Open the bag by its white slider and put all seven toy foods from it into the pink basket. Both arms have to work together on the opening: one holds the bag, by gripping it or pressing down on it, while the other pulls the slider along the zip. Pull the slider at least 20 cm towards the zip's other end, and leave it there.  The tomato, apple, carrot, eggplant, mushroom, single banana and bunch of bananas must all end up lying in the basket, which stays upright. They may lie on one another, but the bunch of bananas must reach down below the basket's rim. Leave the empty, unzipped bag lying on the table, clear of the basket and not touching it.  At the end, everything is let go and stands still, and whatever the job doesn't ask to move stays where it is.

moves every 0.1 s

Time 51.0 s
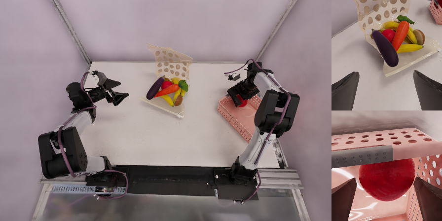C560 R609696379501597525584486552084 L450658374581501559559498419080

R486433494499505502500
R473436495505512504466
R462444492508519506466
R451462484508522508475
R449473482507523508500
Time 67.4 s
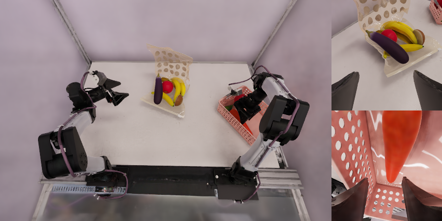C560 R604692348481598492582521554050 L450658374581501559559498419080

R461432506506513504514
R447452505508516506511
R440470506508517508500
R440483508509518508500
R455493507506515507500
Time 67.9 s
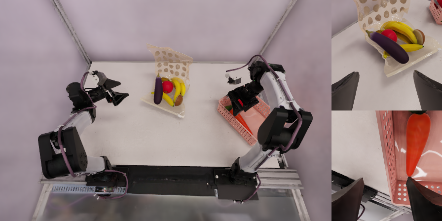C560 R588676350479598506588516545062 L450658374581501559559498419080

R456496508506515507500
R455496511507515507500
R447496510509515508500
R454495509508512507500
R454494511509513507500
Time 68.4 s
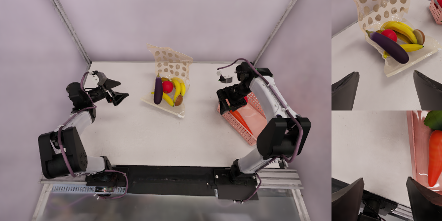C560 R574675351477596516592516535062 L450658374581501559559498419080

R455494512509514507500
R449495512510515507500
R459495510508511506500
R460493512510513505500
R460494514510514505500
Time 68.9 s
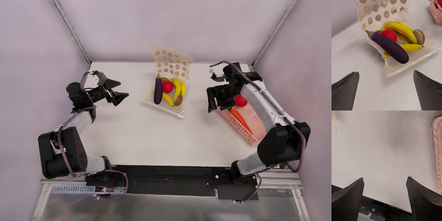C560 R560674352475593526595518526062 L450658374581501559559498419080

R453494513511515505500
R460494511509512505500
R461494514510513505500
R460494517511514506500
R453494518512515506500
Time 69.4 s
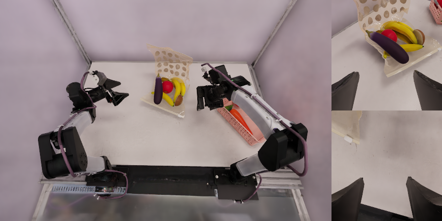C560 R545674354476590537597519517062 L450658374581501559559498419080

R460494515511511506500
R461495519511513506500
R461497522511514506500
R454499524512515506500
R460501521509511505500
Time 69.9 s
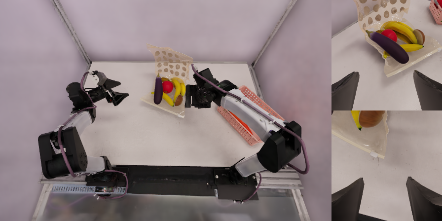C560 R533672356476585548597521510062 L450658374581501559559498419080

R460502525509512505500
R460499531511513506500
R452496535513514507500
R458492530512510507500
R458492532513511508500
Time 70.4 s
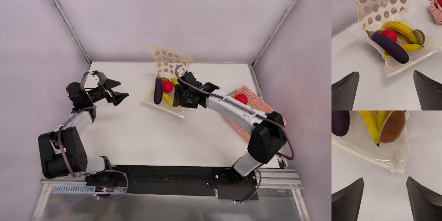C560 R519677361481581555597522502062 L450658374581501559559498419080

R460493536513513507500
R454495540514514507500
R449498541514513507500
R450499539514514508500
R454497539514514508500
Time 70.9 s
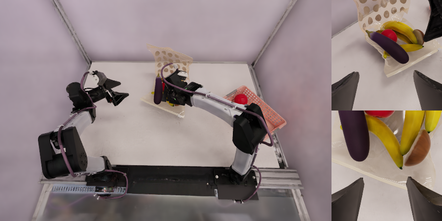C560 R506680371486575565597525492062 L450658374581501559559498419080

R465494532512512507500
R468494527511509506500
R471494522509508506500
R470494521509506506500
R470496518508505505500
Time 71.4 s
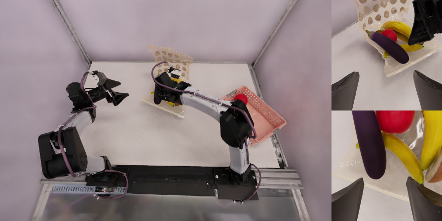C560 R498682378489570571595528487062 L450658374581501559559498419080

R474497516507504505500
R476496514507504505500
R478495513506504505500
R479494512506504504500
R478494512506503504500
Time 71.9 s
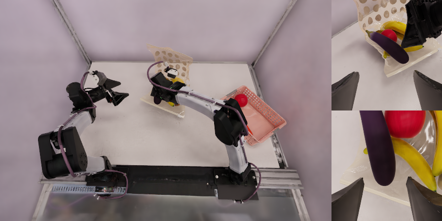C560 R494682381490567573594530485062 L450658374581501559559498419080

R479496511505503504500
R483498508505502503500
R485497507504502503500
R488497505504502503500
R487496505504502503500
R487496505504502503500
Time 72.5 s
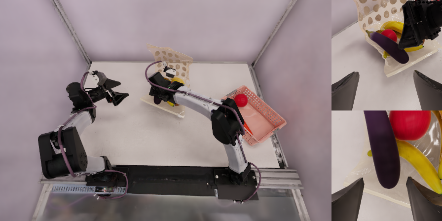C560 R492683382491567574594530485062 L450658374581501559559498419080

R487496505504502503500
R489496505503501503500
R493496504503501503500
R497496504
R499497503
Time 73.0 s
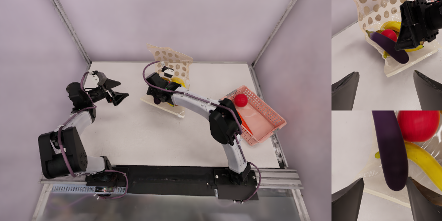C560 R489682383490564576593533485062 L450658374581501559559498419080

hold
hold
hold
hold
R498503501499492499506
R495506502499484498506
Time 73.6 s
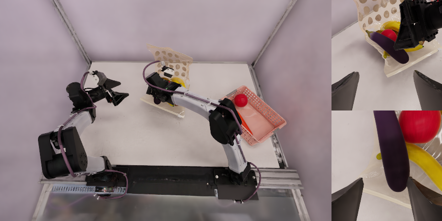C560 R488681384488563577593534486065 L450658374581501559559498419080

R496512504497476497505
R500518505496470495500
R508525507495469494500
R511527508495468494500
R507530508495473495500
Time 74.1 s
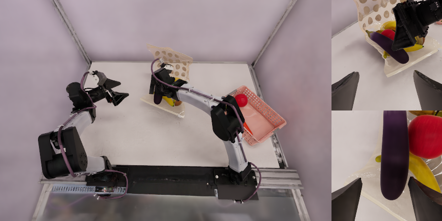C560 R490685389471566570594531510068 L450658374581501559559498419080

R502531509495478496500
R495535511496485496500
R490533514497491498500
R490517512499494500500
R494504508500495502500
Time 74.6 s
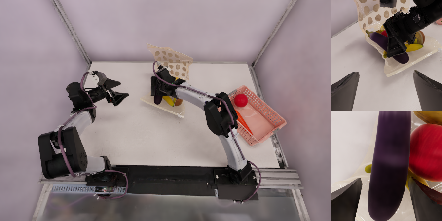C560 R488695394466569564594528520068 L450658374581501559559498419080

R500505502499496500460
R502504500498496500460
R502498496498497499460
R502490491498497499460
R503478485498496499460
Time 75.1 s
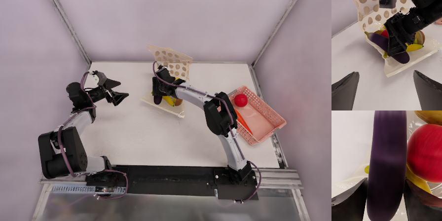C560 R488696393466570563594528520048 L450658374581501559559498419080

R503466479498496499460
R512455469499493498490
R520446461501490497490
R527448456502488496490
R532460454501487495490
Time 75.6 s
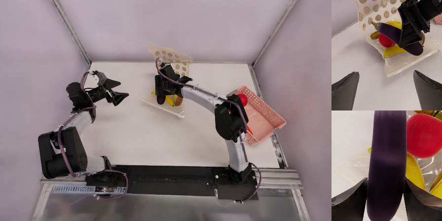C560 R494682385465570563594525524048 L450658374581501559559498419080

R530477458499487494490
R532489458497487493490
R532493459497488493490
R531492460497489493490
R524489469498490495490
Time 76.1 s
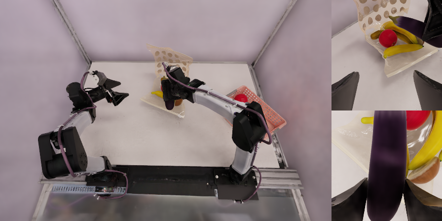C560 R504677373465572559593518533048 L450658374581501559559498419080

R520487475499492497490
R519491477498493498490
R520496476497494498490
R519495478497494498490
R517494482498495499490
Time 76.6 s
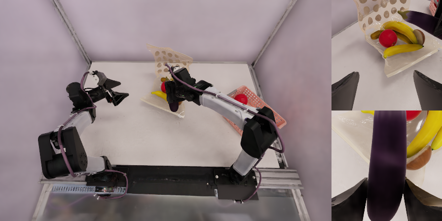C560 R509673369464572559592516537048 L450658374581501559559498419080

R515495483498495499490
R515497484498495499490
R514498483497495499490
R514497484498496499490
R512498485498496499490
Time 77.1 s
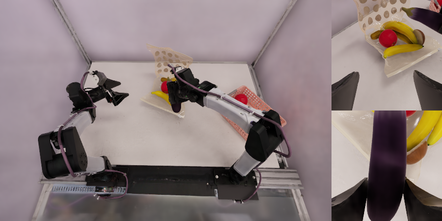C560 R511671366463572559591516538048 L450658374581501559559498419080

R511499487498496499490
R509500489497496499490
R508502489497497499490
R508502490497497499490
R507501490497497499490
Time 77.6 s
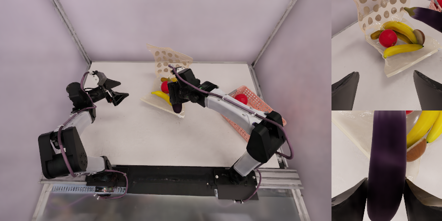C560 R512671365463573558591515539048 L450658374581501559559498419080

R506501491498497500490
R504500494
R502501496
hold
hold
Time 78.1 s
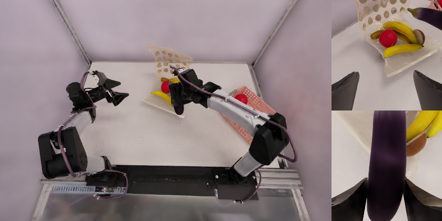C560 R514671363462574556590516541048 L450658374581501559559498419080

hold
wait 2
R512501498500497499490
R524501496500494498490
R537501494501493497490
R542497493502492497490
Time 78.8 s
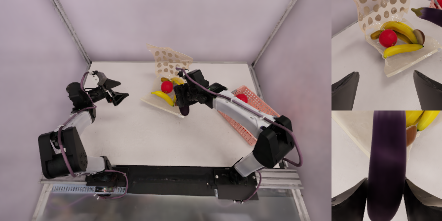C560 R522672362462575554589514543048 L450658374581501559559498419080

R541497491501491498490
R541500490500491497490
R541503490499491497490
R541505489499491497490
R541504488499491497490
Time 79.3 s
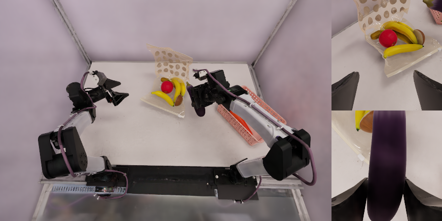C560 R541672360461575554587511548048 L450658374581501559559498419080

R541504488499490497490
R539503488499490498490
R539504488499490498490
R538505488498490498490
R537505488498490498490
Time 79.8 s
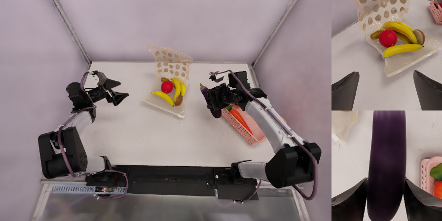C560 R559672358462576553585507552048 L450658374581501559559498419080

R537504488499490498490
R537505487499489499490
R537504487499489499490
R536504487498489499490
R535504488498489500490
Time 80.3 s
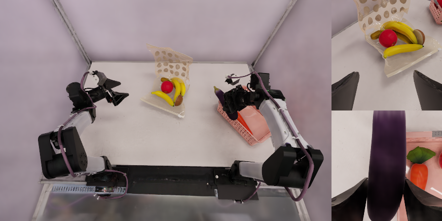C560 R578673355463577551583504555048 L450658374581501559559498419080

R534502490499489500490
R535500494499490500490
R536498497500490500490
R536497498501490500490
R537501500501491500490
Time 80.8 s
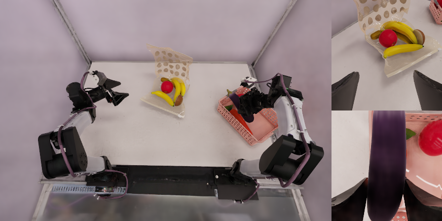C560 R596674353464579550581500559048 L450658374581501559559498419080

R536504501502491500490
R536506504502492500490
R524504504502493501490
R518513507502495502490
R514522508503497502490
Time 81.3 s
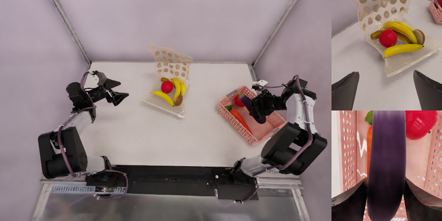C560 R610678353466580549579496561048 L450658374581501559559498419080

R514529509503499503490
R511541507501500504490
R505546507501500504490
R500542507501499504490
R496538503500499505490
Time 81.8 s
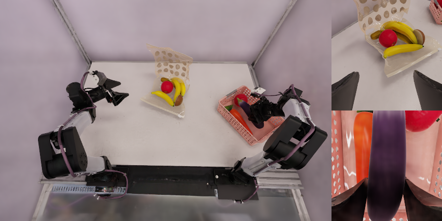C560 R614692352466580549580497560048 L450658374581501559559498419080

R493534500498499506490
R493525500498499506490
R493517501499499506490
R494508503500499505490
R494505503500499505490
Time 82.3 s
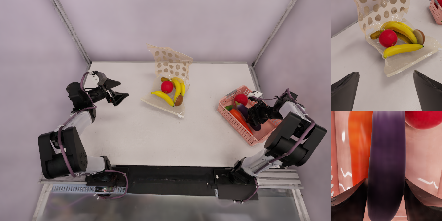C560 R614698352466581548580498560048 L450658374581501559559498419080

R491506499498499506514
R489506496497499507513
R487492492495500508513
R485477489494500509500
R484454493495503508500
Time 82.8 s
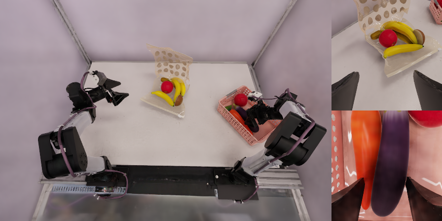C560 R612697350463581545580503560060 L450658374581501559559498419080

R485432501498505505500
R471429509504512503527
R455437512506518503527
R442462507504520505520
R445482504502522506500
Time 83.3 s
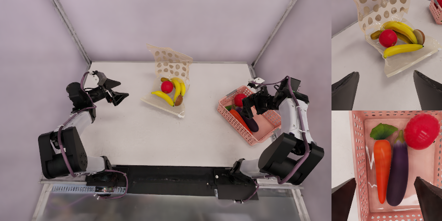C560 R599674354467576557585497553086 L450658374581501559559498419080

R455497504501523506500
R474501506500520504500
R476498508502519503500
R473495509503520502500
R464495507504520502500
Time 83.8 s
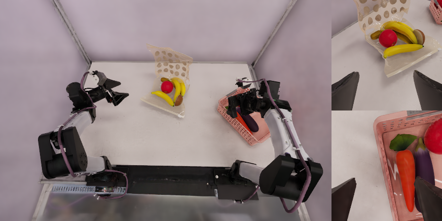C560 R586675353474575561592501539086 L450658374581501559559498419080

R470494507504517502500
R474493508505519502500
R474494509505520503500
R465495508505520503500
R471494508506517503500
